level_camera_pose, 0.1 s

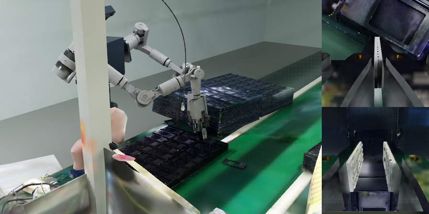R 209 764 1665, 17 98 -13, -62 0 -78, 22. L 185 796 1819, -4 95 -32, -99 1 16, 0. Camera 849, 0 34 94, 100 0 0
R552691666517598487438500422022 L546699705496595468401501516000

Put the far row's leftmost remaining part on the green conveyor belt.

R552691666516598487438500422032 L546699705496595469401501516000
